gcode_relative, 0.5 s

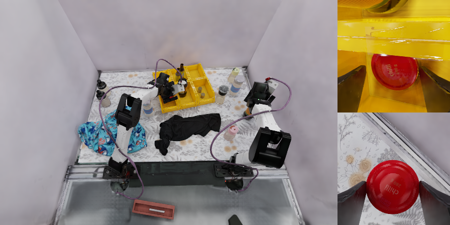R 341 -469 148, 54 -60 -59, -73 -69 4, 66. L 492 37 33, 37 -48 -80, -93 -20 -32, 68. Camera -188 19 949, 51 2 -86, -1 -100 -3

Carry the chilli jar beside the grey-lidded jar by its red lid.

T1 G91 G1 X-14.9 Y23.7 Z113.2 A-0.4 B-0.9 C7.4 S24.3
T2 G91 G1 X-0.3 Y-0.1 Z-2.9 A-0.1 B-0.1 C0.0 S39.7
